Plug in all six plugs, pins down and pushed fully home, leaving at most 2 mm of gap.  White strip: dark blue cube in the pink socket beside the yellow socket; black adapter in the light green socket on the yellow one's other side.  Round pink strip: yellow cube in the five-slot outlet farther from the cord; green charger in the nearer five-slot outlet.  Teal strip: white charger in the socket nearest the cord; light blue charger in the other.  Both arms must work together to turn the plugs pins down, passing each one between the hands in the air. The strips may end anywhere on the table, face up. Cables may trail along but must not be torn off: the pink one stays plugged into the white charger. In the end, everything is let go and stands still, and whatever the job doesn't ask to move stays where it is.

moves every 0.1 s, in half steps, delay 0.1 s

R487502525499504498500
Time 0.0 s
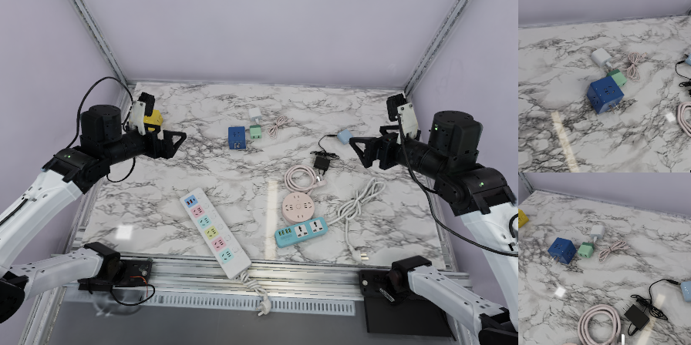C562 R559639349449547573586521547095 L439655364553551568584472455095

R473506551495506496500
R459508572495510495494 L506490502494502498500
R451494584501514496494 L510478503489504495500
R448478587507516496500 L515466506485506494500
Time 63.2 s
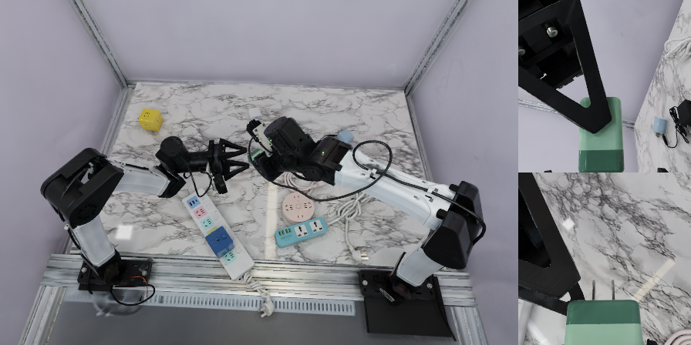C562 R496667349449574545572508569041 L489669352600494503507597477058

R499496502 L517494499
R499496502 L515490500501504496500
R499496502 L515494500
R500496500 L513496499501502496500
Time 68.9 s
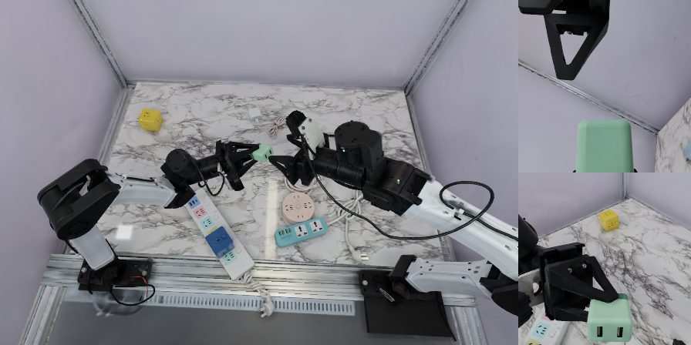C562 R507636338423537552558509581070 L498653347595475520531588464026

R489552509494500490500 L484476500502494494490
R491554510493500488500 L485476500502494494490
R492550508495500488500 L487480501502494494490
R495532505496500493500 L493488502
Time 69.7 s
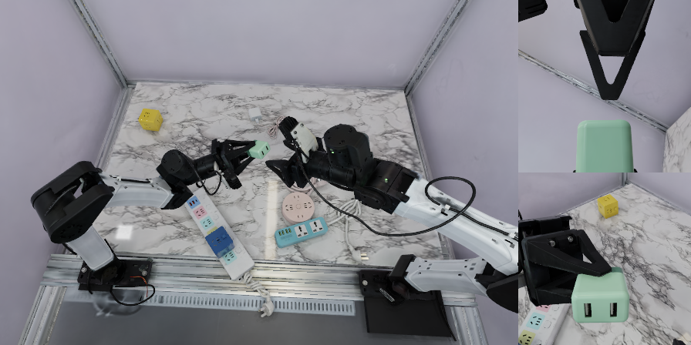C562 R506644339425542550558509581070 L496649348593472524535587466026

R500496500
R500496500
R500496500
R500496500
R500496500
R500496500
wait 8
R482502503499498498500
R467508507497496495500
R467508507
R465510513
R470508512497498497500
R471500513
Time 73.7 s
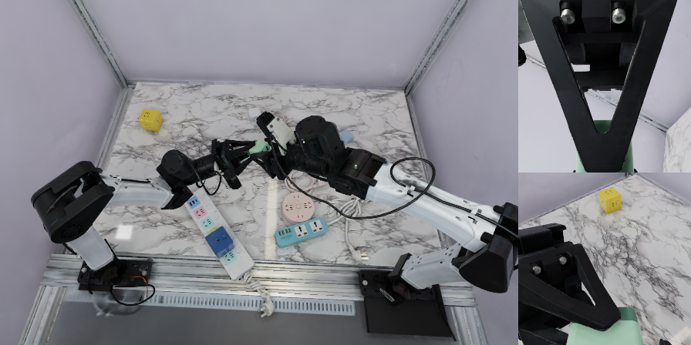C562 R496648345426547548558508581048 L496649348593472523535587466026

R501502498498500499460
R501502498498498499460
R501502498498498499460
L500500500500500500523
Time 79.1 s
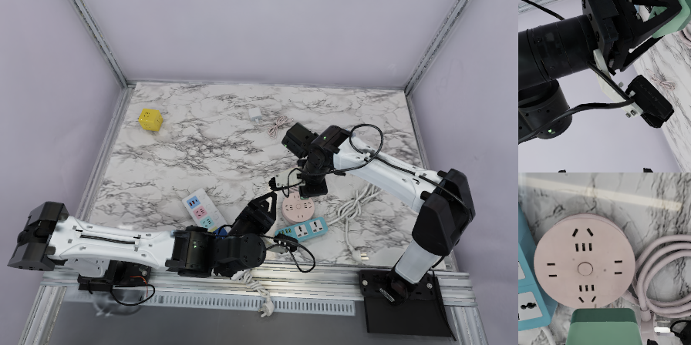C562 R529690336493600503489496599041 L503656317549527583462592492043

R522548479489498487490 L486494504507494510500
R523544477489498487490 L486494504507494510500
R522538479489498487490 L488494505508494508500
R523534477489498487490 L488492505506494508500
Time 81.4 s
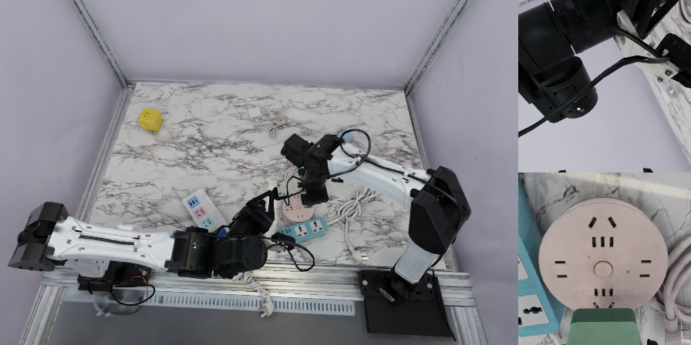C562 R533698333501600499488501599041 L502655317545526585457590495043

R493506504505500504490
R490502507507500506490
R490500507507500506490
R490498507507500506490
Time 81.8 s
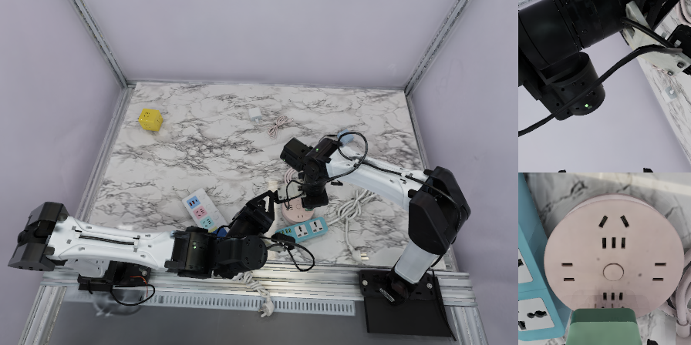C562 R533700331502600498488502599041 L502655317545526585457590495043

R489494509507500506490
R489492509507500506490
R489492509505500505490
R489492509505500505490
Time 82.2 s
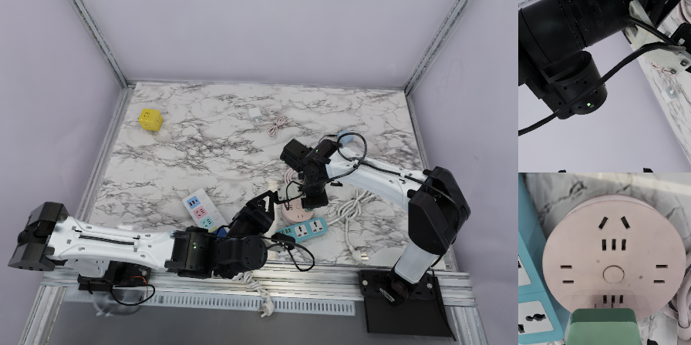C562 R533701331502600498488502599041 L502655317545526585457590495043

R490492507505498505490
R492492506505498504490
R495492505
R497492503
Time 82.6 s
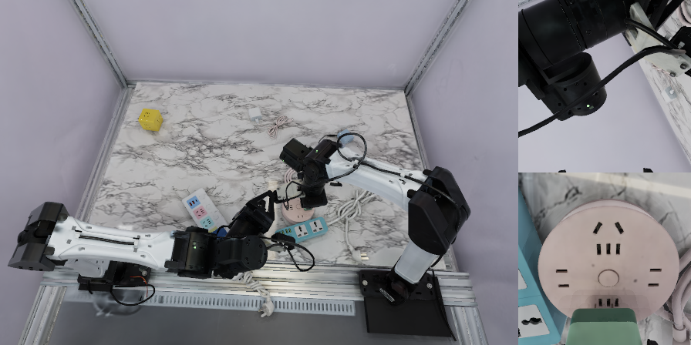C562 R532701332501600499488501599041 L502655317545526585457590495043

R498492501
R499492502
R499492502
R498494501
R498494501
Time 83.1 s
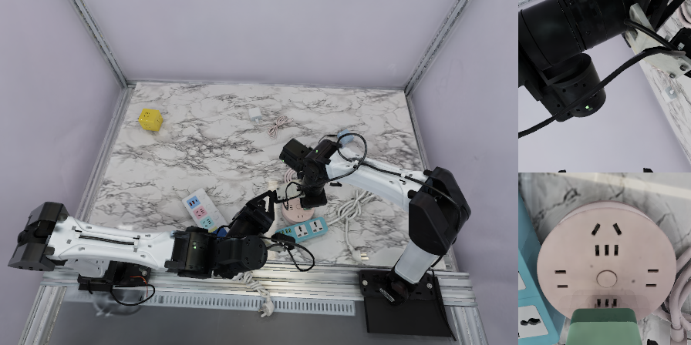C562 R532701332501600500488500599041 L502655317545526585457590495043

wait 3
R499496504
R500496508501502502490
R500496508
R500496508
R500496508
R498496508
R498498506
R498498506
R499498504
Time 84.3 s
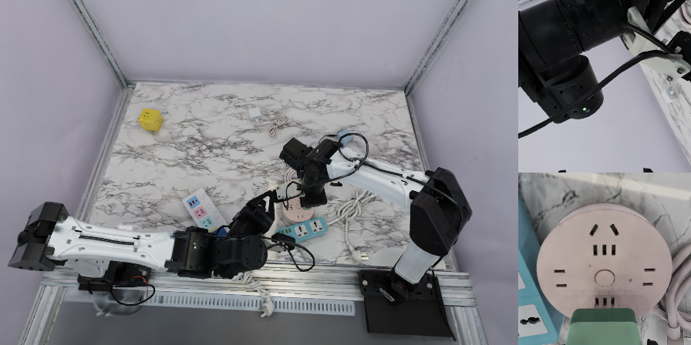C562 R532700332500600501488499599041 L502655317545526585457590494043

hold
R501500504
R503500505
R503502503
hold
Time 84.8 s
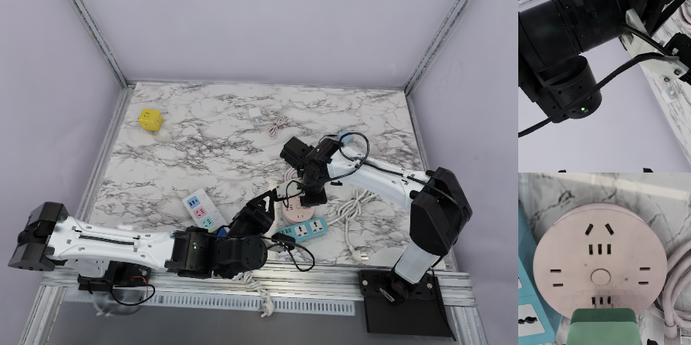C562 R532700333500600502488498599041 L502655317545526585457590494043

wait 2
R501508498499500498490
R501512498497500497490
R501516498495500496490
R501520496495500495490
R503524497493500494490
R503526497494500492490
R504530495492500492490
R504534495492500492490
R504532495492500492490
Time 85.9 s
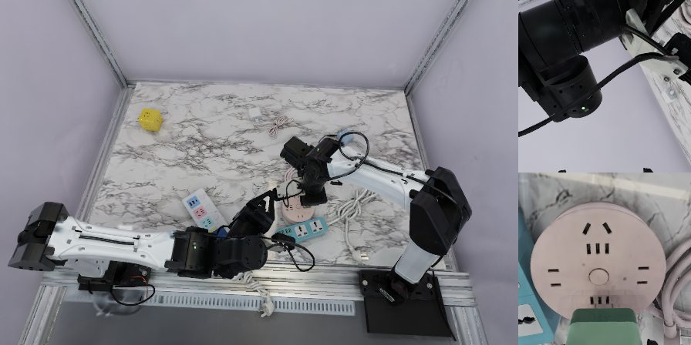C562 R532700333500600501489499599041 L502655317545526585457590494043

R504530495492500492490
R506532493493500494490
R507536491495500495490
R509542490493500494490
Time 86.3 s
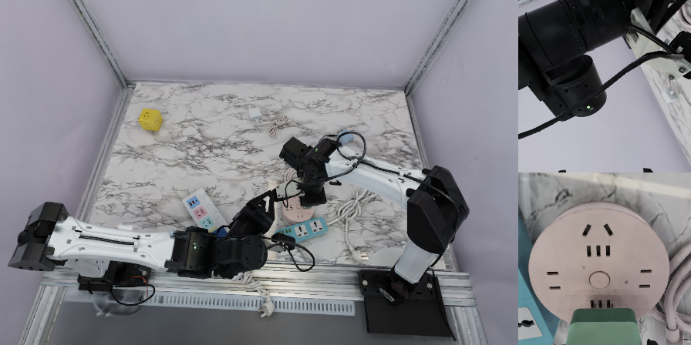C562 R532701334500600501489499599041 L502655317545526585457590494043

R515550485490500491490
R518552480489500489490
R521558479487500488490
R523566477487500486490
R524570474485500485490
R527574472484500483490
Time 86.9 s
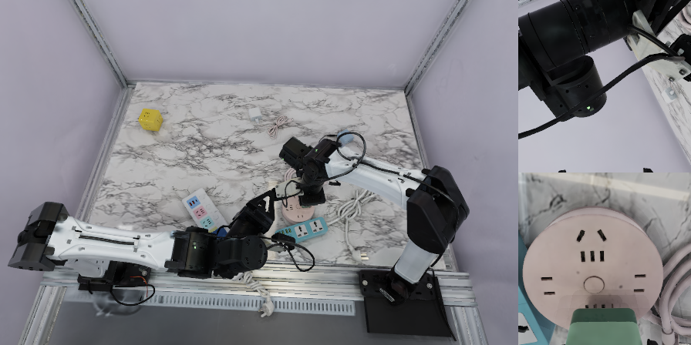C562 R531701334499600502489498599041 L502655317545526585457590494043

R530580469482500482490
R532584467481500480490
R533588464479500479490
R536594462477500477490
R538598461475500476490
R541602458474500476490
R500500500500500500490
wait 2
R501506498
R501500498
R501496498
R501492498
R502488499
R504490493
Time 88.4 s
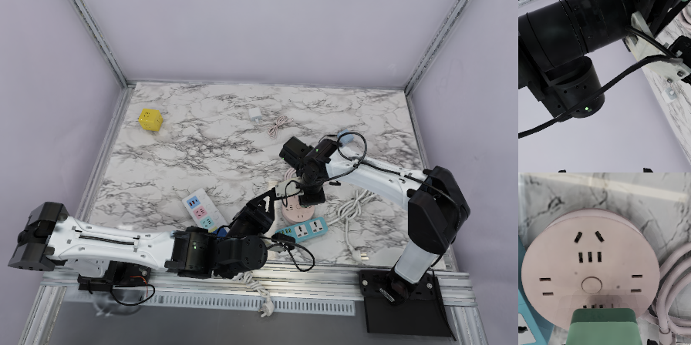C562 R531701335498600503489497599041 L502655317545526585457590494043

R507494490
R508498486
R509498484497498497490
R509500484
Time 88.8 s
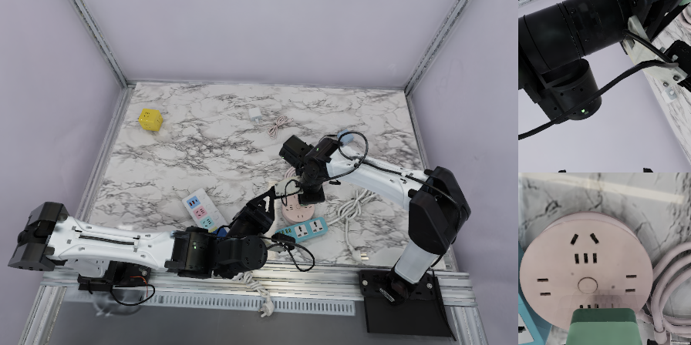C562 R530700335497600504489496599041 L502655317545526585457590494043

R510502486495498496490
R510502486495498496490
R511502484495498496490
R508502486495498496490
R508502488
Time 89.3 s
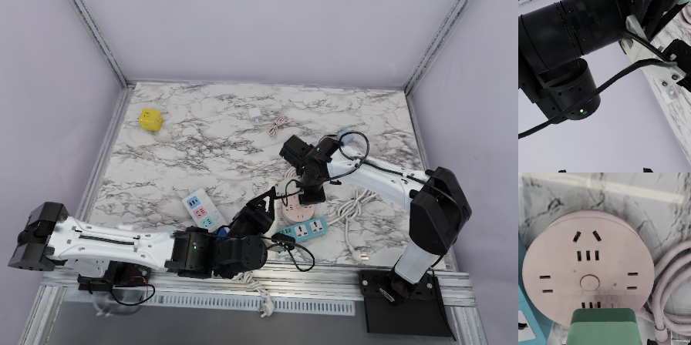C562 R531699335498600503488496599041 L502655317545526585457590494043

R505504491
R504504493
R502504494
R501504496
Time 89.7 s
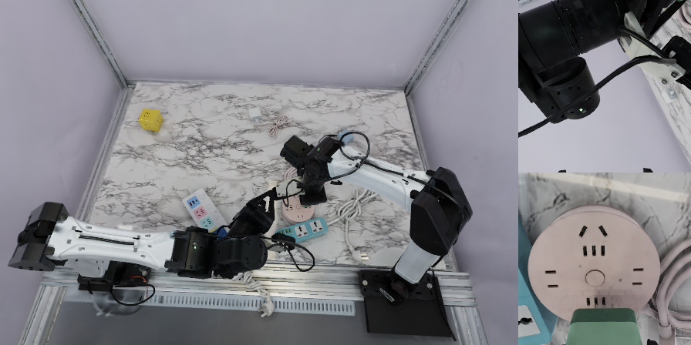C562 R531699334499600502488497599041 L502655317545526585457590494043

R501504498
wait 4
R499502498
R499502496501500498490
R499502496
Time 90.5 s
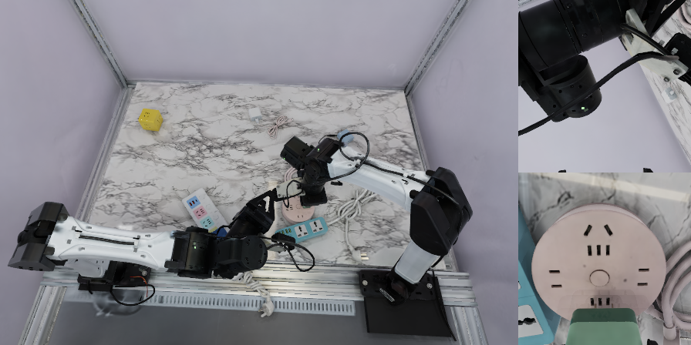C562 R532700333499600501488498599041 L502655317545526585457590494043

hold
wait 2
R498504499499502498490
R498508499
R500512500497502495490
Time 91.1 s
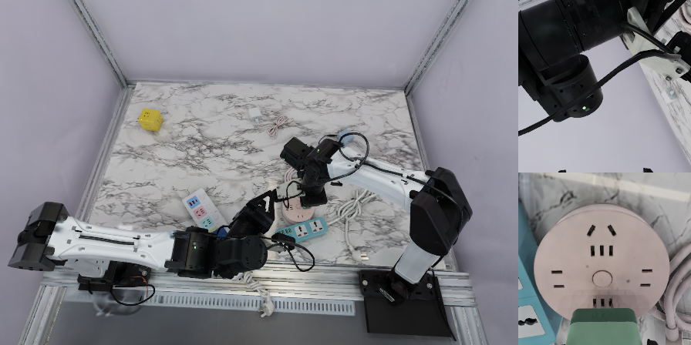C562 R532700333499600501488499599041 L502655317545526585457590494043

R500514500
R501516498495502495490
R502520499496502493490
R502524499494502492490
R502528499494502492490
R502528499494502492490
R502528499494502492490
R503530497495502495490
R505532495497502495490
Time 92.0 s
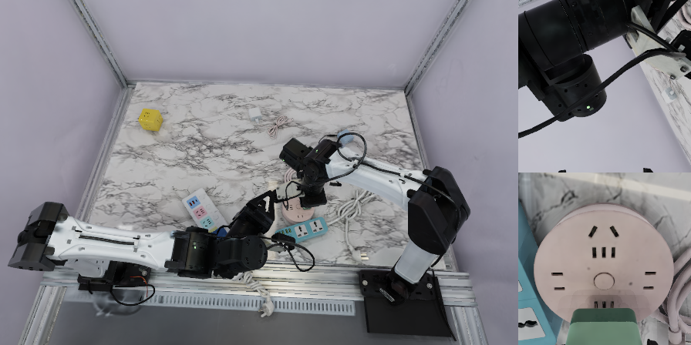C562 R532701333500600500487500599041 L502655317545526585457590494043

R506540493495502495490
R506540493493502494490
R506536493493502494490
R506538493492502492490
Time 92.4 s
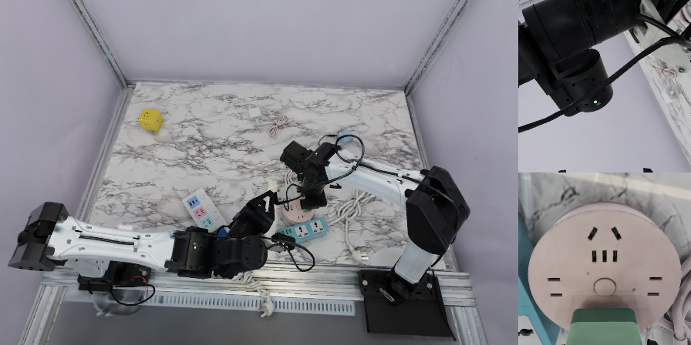C562 R533704332501600500487500599041 L502655317545526585457590494043

R507544491492502492490
R510548488491502489490
R513552485489502489490
R515556483487502486490
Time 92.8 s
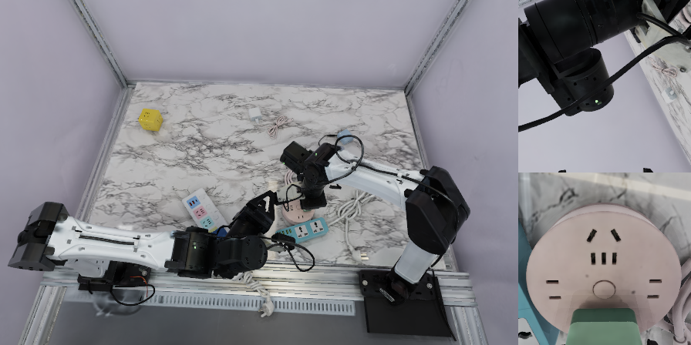C562 R532704332500600500487500599041 L502655317545526585457590494043

R518560480485502485490
R521564479483502485490
R521560477484502483490
R524566474482502482490
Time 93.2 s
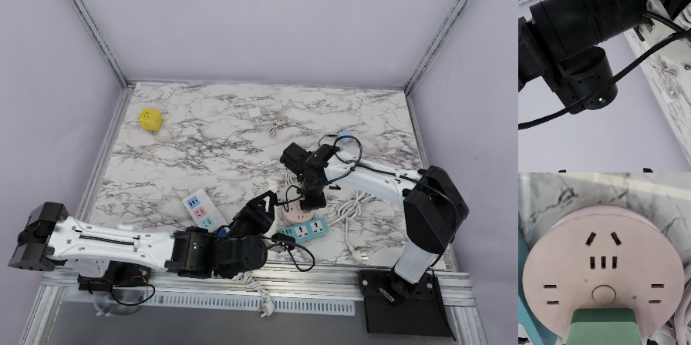C562 R532705332501600500487500599041 L502655317545526585457590494043

R527570472480502482490
R528574468479502479490
R530578467477502479490
R500500500500500500490
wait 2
R501504498
R501504498498500499524
R501504498498500499524
R501504498498500499523
R501504498
hold
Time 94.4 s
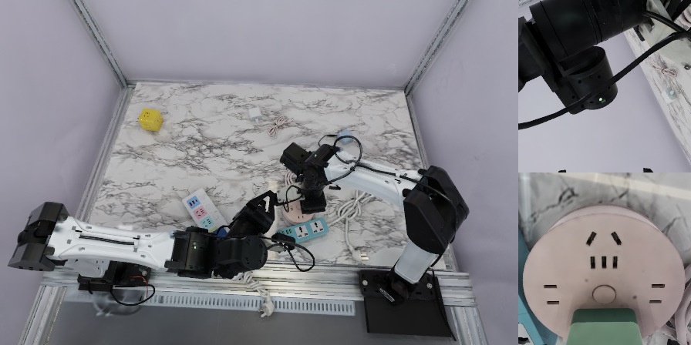C562 R533705332501600500487500599064 L502655317545526585457590494043

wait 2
R499490502503500503500 L499496496501500502500
R499478502507500506500 L496492493503498503500
R498454506511500511500 L491482481509498511500
R495430509518500518500 L483472470516494517500
R498424537520506518500 L478462469521492521500
R506430560517512515500 L475450470526490520500
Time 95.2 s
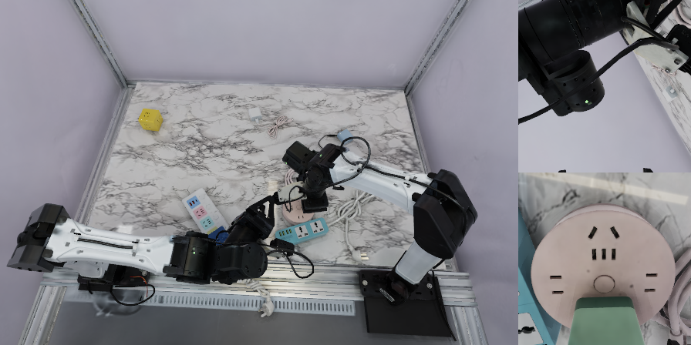C562 R532701332496600504487496599064 L501655313545526585454589498043

R509444579514516510500 L471448477526488520500
R514458597510518507494 L470452481526486520500
R516474600507516504494 L471452484524488517500
R522492600502516499500 L473454486524488517500
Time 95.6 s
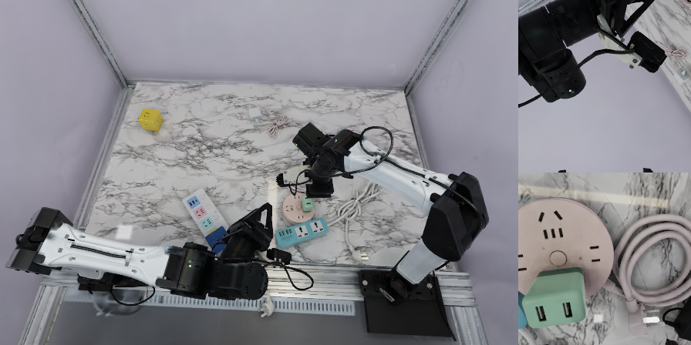C562 R534692342491599511497489599060 L499650308542521588447585505043

R519500574499512498500 L476464491520490516500
R521502572499510498495 L480466497516490511500
R526502576501512498495 L482468499514490508500
R531504590501514498500 L484470498512492508500
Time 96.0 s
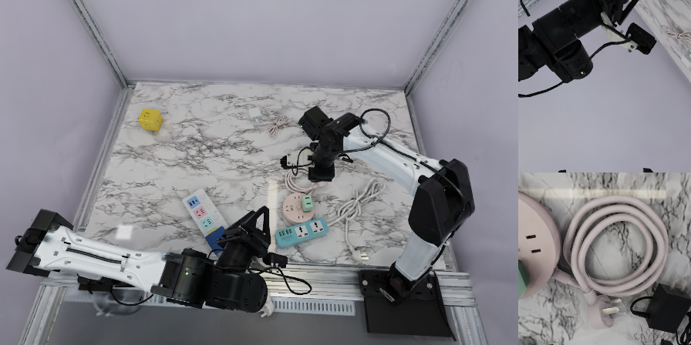C562 R538693353493599510504490599055 L497647306540517590442581510043

R529504575501512498500 L486474498511492505500
R530512569501510498500 L490476499509494505500
R528516562501508498500 L491478504507494504500
R529518566502508499500 L491480504508494502500
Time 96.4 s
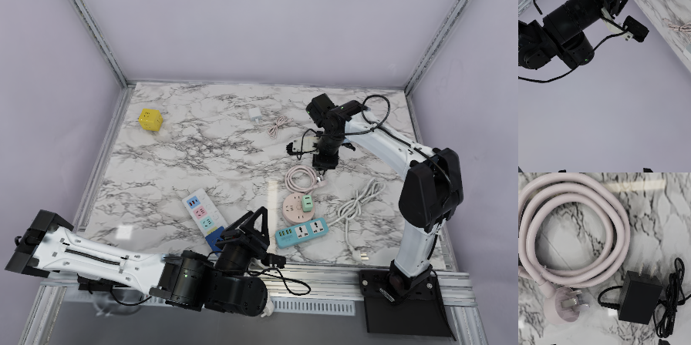C562 R543695363494599509512491599054 L497646305539516591441580511043

R528518562502508499500 L493480504506494502500
R526514555502508501500 L493480504506494502500
R513512543 L493482502506496502500
R505514535 L494488500
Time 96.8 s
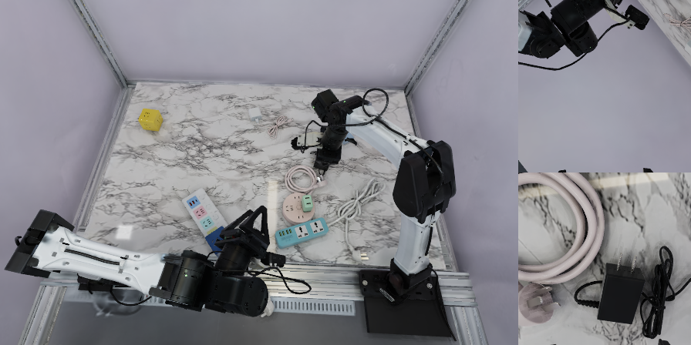C562 R547698369496600508517493598054 L496644305537515592440579511043

R501518527 L496496501
R500520529
R501524527
R504528524
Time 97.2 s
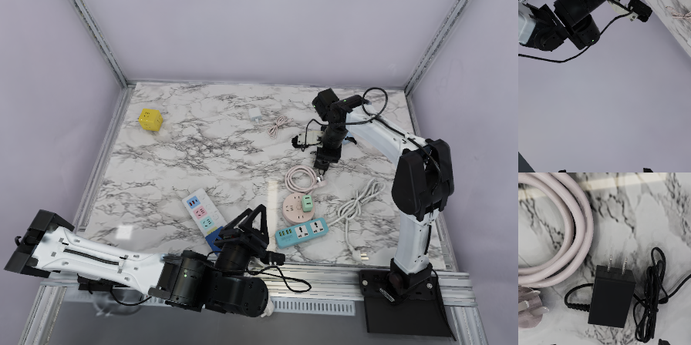C562 R548700371496600508517492598054 L496643306536514592439578512043

R504530522
R505528518
R505522518
R504518516
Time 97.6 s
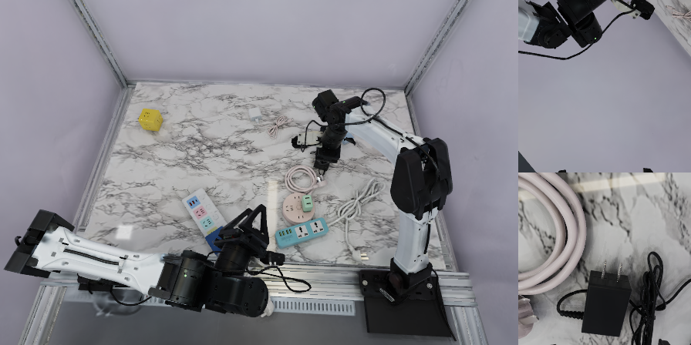C562 R548702372495599509517492598054 L496643306536514592439578513043

R504514516
R504514514
R504514514
R503512511
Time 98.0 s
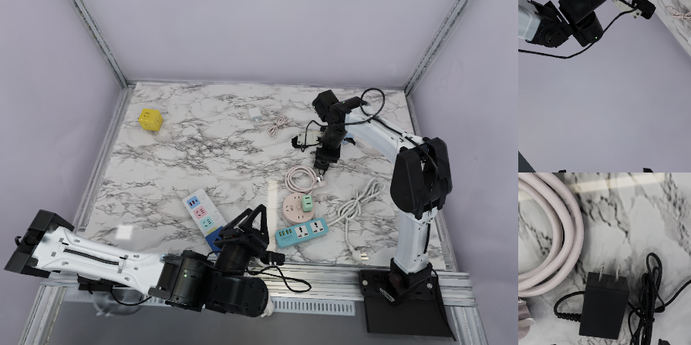C562 R548702372495599509517492598054 L496643306536514592439578513043

R502508509
R499502504
hold
hold
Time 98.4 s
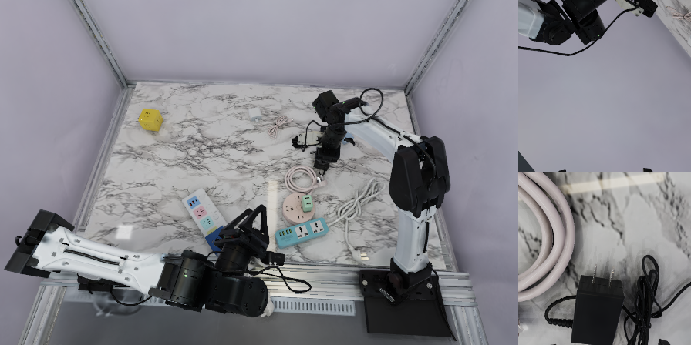C562 R548704374495599509517491598054 L496644306536513592439578512043

hold
hold
R496512499497500497500
R491528495495500496500
R493538496491502493500
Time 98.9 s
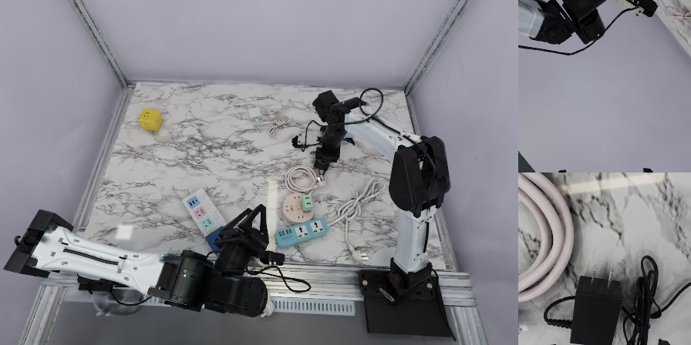C562 R548705374495599509517492598054 L496643306536513592439579512043

R496542499491502493500
R498536501493502496500
R495526505495502496500
R494512507
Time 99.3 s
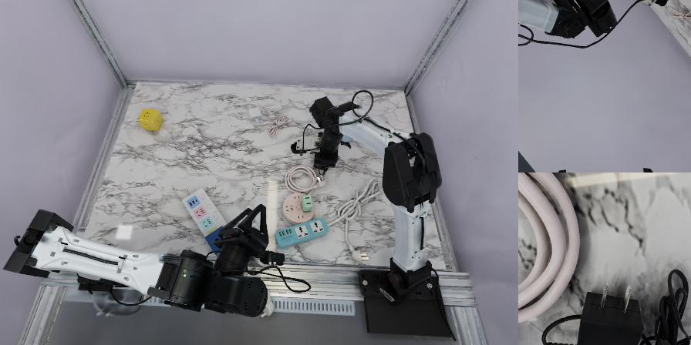C562 R549712373498600503517498599054 L496643306536513592439579512043

R493508509
R493504510501502498500
R493506510
R493510509499502498500
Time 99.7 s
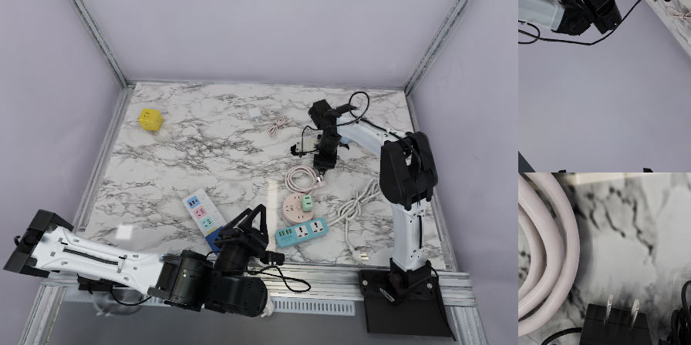C562 R549715373499600501517499599054 L496643306536513592439579512043

R495510505
R494502507
R494498507
R494498507
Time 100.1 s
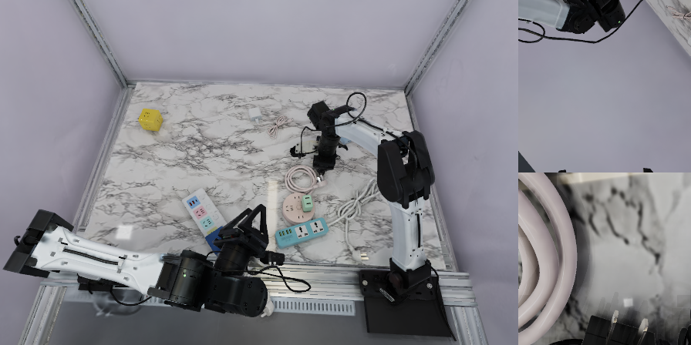C562 R549717372500600499517501599054 L496643306536513592439579512043

R494496507
R494496507
R494496507
R494496507
R495496505
R497496503
hold
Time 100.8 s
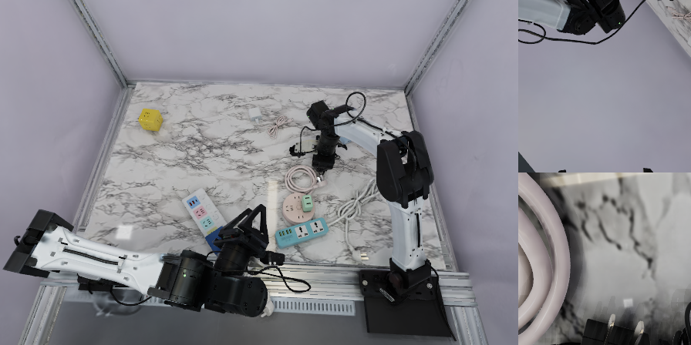C562 R548717373500600500518500598054 L496643306536514592439579512043

hold
hold
hold
hold
R500500500500500500460
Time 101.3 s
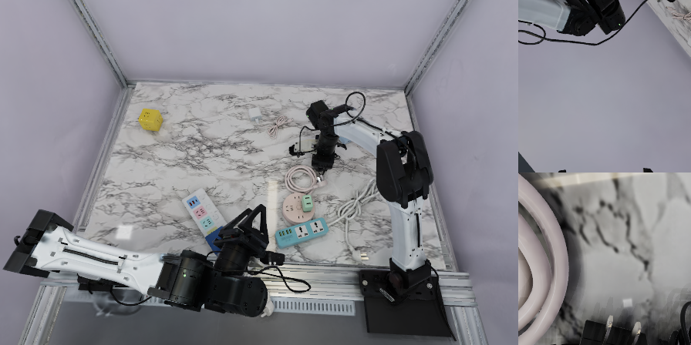C562 R548717374500600500518500598054 L496643306536514592439579512043

R500500500500500500460
R500500500500500500462
R500500500500500500466
R500500500500500500466
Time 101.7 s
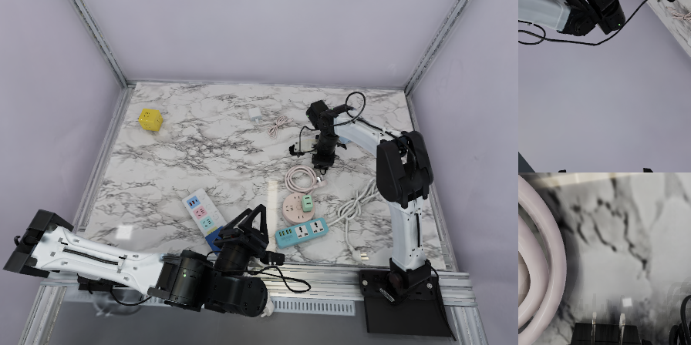C562 R548717374500600501518499598035 L496643306536514592439579512043

R500500500500500500466
R499492502499506502490
R496482505501510504490 L501500502
R493458510506524510490 L502502507498504499500
R492438512506536516490 L504504509498506499500
R492418512507544521490 L505500512499510498500
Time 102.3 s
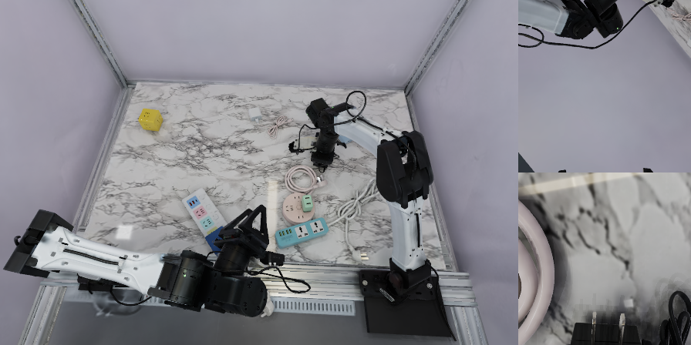C562 R547715375499600503523498597035 L496644305537514592439578513043

R492394514509550526490 L508490517497512495500
R492376514510554530490 L511484528498512491500
R496362513512556532490 L514480537500512492500
R497360510511556534490 L522484548500510492500
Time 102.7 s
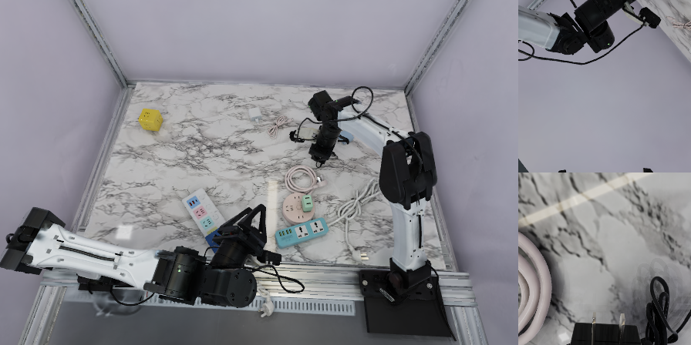C562 R545707377492600506543498590035 L496646308542515589439578516043

R499364504509556534490 L529486554502508492500
R499368498507554535490 L527486545502506492500
R497368495506554537490 L524488534502504494500
R498366493506554537490 L518492518501504496500
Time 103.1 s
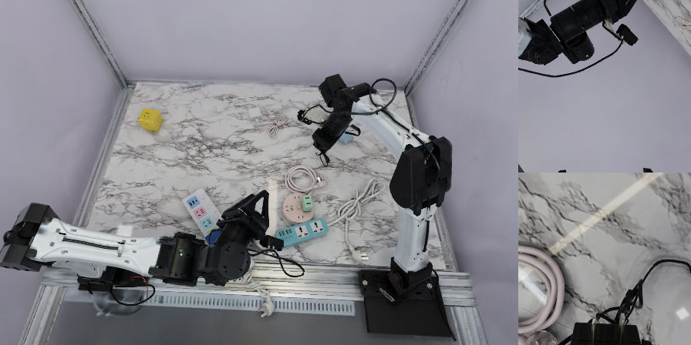C562 R545692379482598512565502576035 L498645315544514589441579517043

R501364490506554539490 L514496508
R500362485505552541490 L513498506
R501364482505552541490 L510500507
R498366479503550542490 L509500507
